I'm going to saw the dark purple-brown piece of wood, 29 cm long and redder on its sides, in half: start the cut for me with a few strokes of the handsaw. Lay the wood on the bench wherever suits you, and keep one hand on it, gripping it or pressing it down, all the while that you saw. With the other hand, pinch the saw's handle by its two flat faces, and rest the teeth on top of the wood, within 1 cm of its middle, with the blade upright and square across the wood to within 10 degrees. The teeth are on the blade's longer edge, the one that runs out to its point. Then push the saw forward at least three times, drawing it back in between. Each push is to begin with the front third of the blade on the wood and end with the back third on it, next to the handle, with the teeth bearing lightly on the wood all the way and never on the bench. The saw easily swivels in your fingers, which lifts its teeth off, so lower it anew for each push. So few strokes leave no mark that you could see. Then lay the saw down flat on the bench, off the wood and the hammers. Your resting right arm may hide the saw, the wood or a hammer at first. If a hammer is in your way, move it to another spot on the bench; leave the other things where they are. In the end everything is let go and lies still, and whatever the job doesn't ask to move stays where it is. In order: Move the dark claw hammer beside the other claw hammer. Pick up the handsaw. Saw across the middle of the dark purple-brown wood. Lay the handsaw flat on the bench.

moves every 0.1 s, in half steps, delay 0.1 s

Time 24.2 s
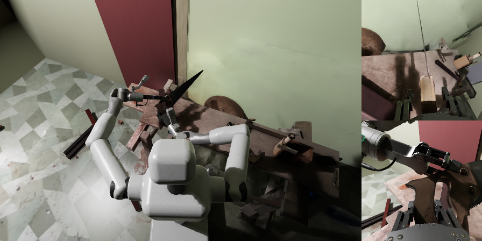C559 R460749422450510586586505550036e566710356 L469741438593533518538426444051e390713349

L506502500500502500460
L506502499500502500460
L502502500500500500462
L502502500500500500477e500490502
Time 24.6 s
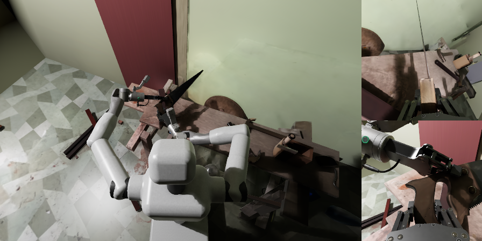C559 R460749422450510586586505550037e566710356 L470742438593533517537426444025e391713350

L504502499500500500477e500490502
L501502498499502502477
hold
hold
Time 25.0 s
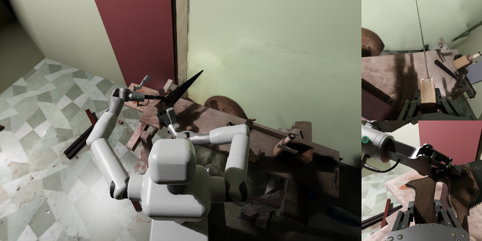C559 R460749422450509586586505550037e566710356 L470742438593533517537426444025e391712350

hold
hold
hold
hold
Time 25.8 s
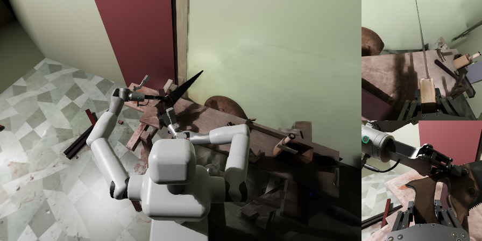C559 R460749422450509586586505550043e566710356 L470742438593534517537426444024e391711350

R500504498 L500492502
R506504490 L500492502
R510502481 L500492502
R527500452 L499496502
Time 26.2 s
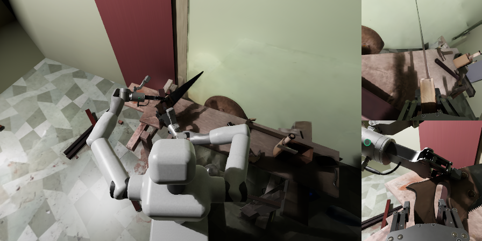C559 R460748421450509586587505550051e567710355 L470743438593534516537426444024e392711350

R541496428 L499496502
R538498432 L492494500503500503490
R530496449e540512479 L486492495505500505490
R517486487490506494522e524504488 L456486482513504519490
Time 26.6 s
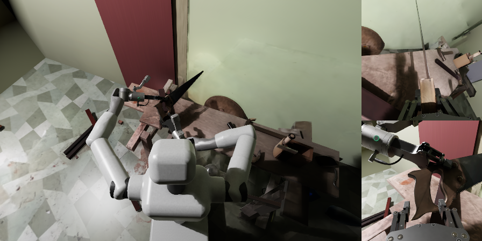C559 R467747409450509586586504550051e573709353 L470742437592535517538427443024e390710349

R508484516479512491522 L430482470521510532490e453448469
R500478539472516488513 L407474458526512539490e441440453
R498488550465520484500 L396482448530514546490
R496522557465522482500 L390492441530514546490
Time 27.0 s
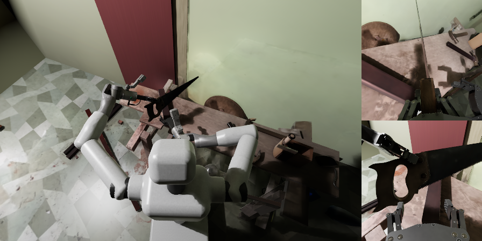C559 R470747413461530587592505540072e573707353 L454739431583553517549448430024e381702342

R496554557465522482500 L391498437530514546490
R497582546467520486500 L388514434530512546490
R495588538472518488500 L390522431530514544490
R499568519482510492500 L415526441521512534490
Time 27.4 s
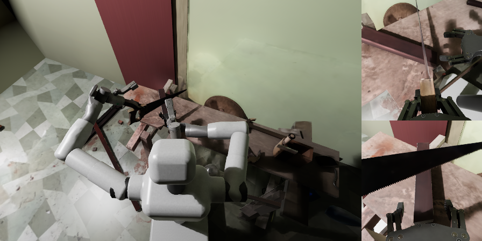C559 R470759424478554581597502524072e563705357 L431741418563574525553483417024e369696326

R498532507493504496500e484514502 L439522456517508525490
R500514500 L469514477509504512490
R497508497 L487506491
R500504498 L496502499
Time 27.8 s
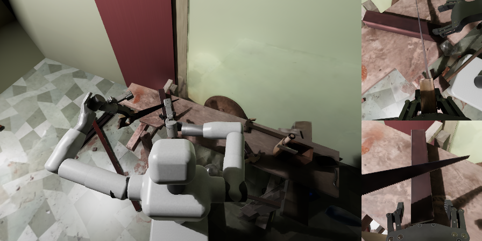C559 R469765426483559579598500521072e558708358 L420744410553580529550499413024e364697315

R500504498 L496502499
R500504498 L496502501
R500504498 L496504501
R500504498 L496504501
L496504501
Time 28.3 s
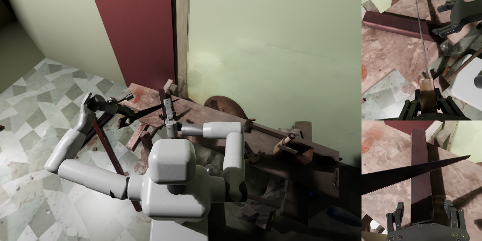C559 R469765426483559579598500521072e558708358 L420744410553579529550499413024e364697315

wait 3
R494504501
R489510505
R491530513
R495548522
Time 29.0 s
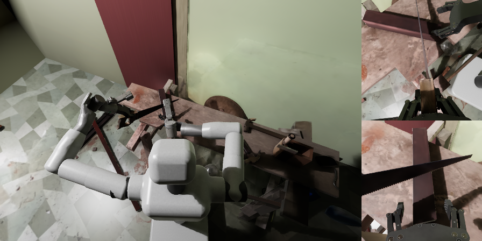C559 R468767427483559579598500521072e556709358 L420744410553580529550499413024e364697315

R498558525
R498558525
R500540516
R500524508
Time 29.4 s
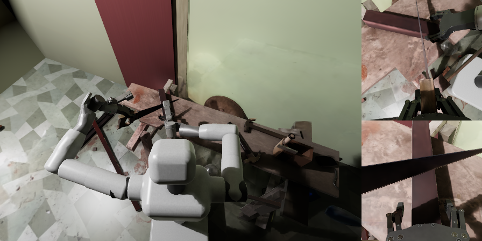C559 R467777431483559578598500521072e553714358 L420744410553580530550499413024e364697315

R499508504500500500460
R500502500500500500460
R500500500500500500460
R500500500500500500460
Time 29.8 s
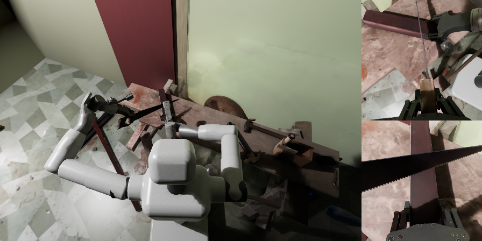C559 R467779432483560578598500521049e552715358 L420744410553580529550499413024e364697315

R500500500500500500460
R500500500500500500460
R510500498500496500490 L500502500
R518498497500492500490 L500506500
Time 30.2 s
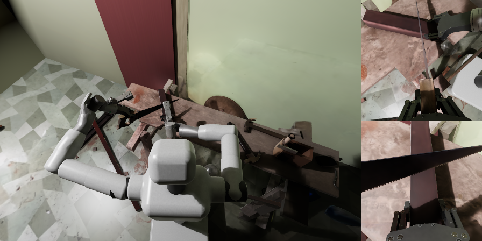C559 R467779432482560578598501522049e554714358 L420744410553580530550499413024e363697315

R550498495500478498490 L502520500
R579498492501466498490 L506530499
R600500495501464498490 L507538496
R599502493501464498490e618480451 L508538498
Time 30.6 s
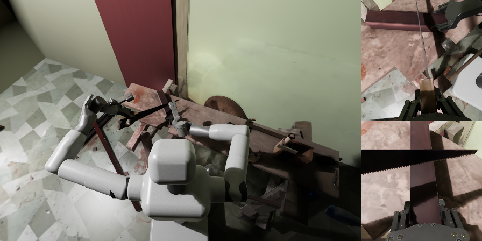C559 R476779430467560573591501540049e568711355 L420749411552580530550499414024e363698315

R573504496501476498490e581492461 L505528497
R547504498500488500490 L505516497
R520502499 L506506499
R512504499 L504502499
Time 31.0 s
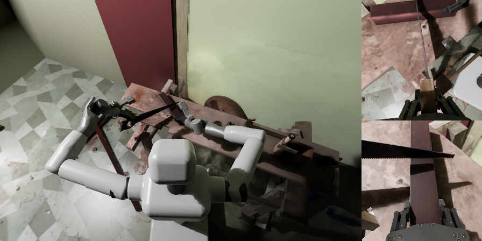C559 R488779429456559567584500555049e582708348 L420754411552580530550499414024e363699315

R506504500 L506500499
R506504500 L505498497
R506502500 L503498497
R506502500
R506504500
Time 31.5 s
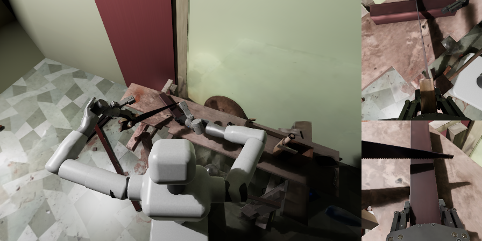C559 R488779429455559567583500555049e583708348 L421754411553580530550499413024e363699315

R504502501
R504502499
R504502499
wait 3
L500504500
R500500500 L498506500
L494514501500498500490
L492522500
L493518498
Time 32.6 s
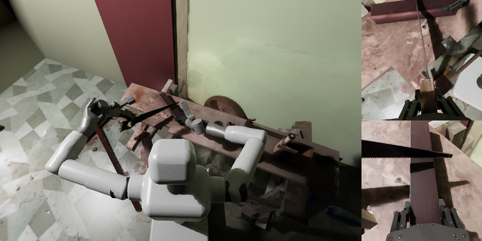C559 R489779429456559567583500555049e583708348 L420755411553580530551499414024e363699314

L496510499
L503506503
L508506508
L528508520
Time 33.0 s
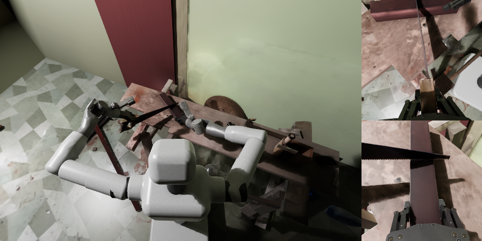C559 R489779429456559567583500555049e583708348 L420756411553579530551499414024e364699315

L542508528499498502490
L564508539
L577508551499500502490
L584510555
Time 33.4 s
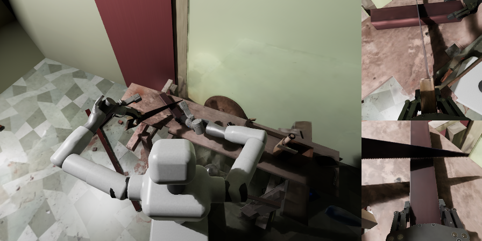C559 R489779429456559567583500555049e583708348 L430757418551580530552499415024e368699324

L587510558499502502490
L587510558497502505490e562518581
L587508556e567520576
L583508551
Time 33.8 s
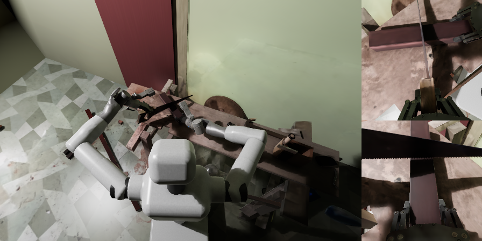C559 R489779429456559567583500555049e583708348 L447759429550582529551499414024e378700339

L574508549499500502490
L558506541
L547506531499500502490
L528506522
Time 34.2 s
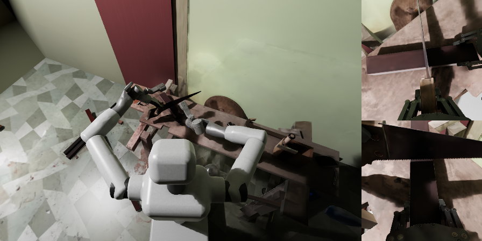C559 R489779429456559567583500555049e583708348 L462759438549583528551499414024e390701350

L522506515
L491502496
L465498478499500502490
L427496455
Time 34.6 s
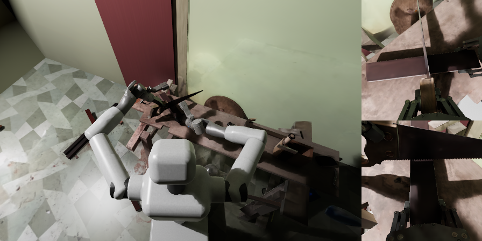C559 R489779429456559567583500555049e583708348 L463759439549583527551498414024e392701351

L406494439
L387494428499500504490
L381492423
L382490425e426506403
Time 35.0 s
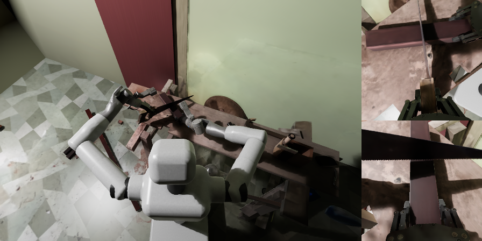C559 R489779429456559567583500555049e583708348 L443758426547584526551498414024e377699338

L382492425e437510400
L410492438500498500490
L430494454
L465496478
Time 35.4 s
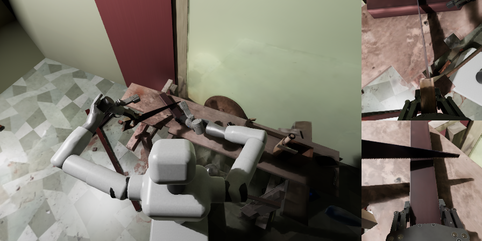C559 R489779429456559567583500555049e583708348 L422756412546585526552498414024e366700320

L486500495
hold
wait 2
L502502501499500502490
L503504503
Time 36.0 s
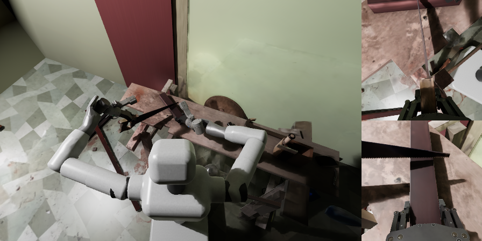C559 R489779429456559567584500555049e583708348 L419756410546585527552499414024e364700317

L508504506499500502490
L510504508
L528504520499500502490
L542506528
